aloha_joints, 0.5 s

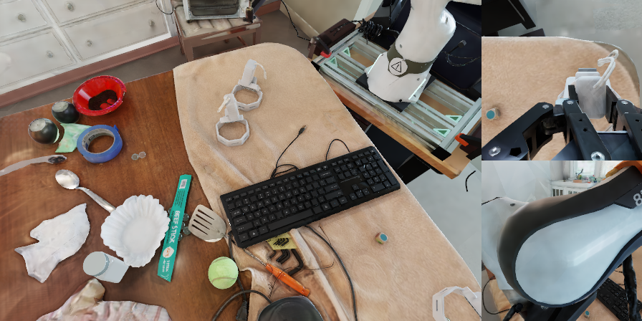R joints 30 36 10 -86 9 104 55, 450 436 158, -39 1 -92, 31 95 -12, 28. Camera 772 128 638, -32 -34 -88, -74 67 1
[0.532, 0.624, 0.174, -1.509, 0.154, 1.809, 0.958, 0.32]

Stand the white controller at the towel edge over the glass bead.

[0.560, 0.784, 0.179, -1.330, 0.152, 1.760, 0.978, 0.00]
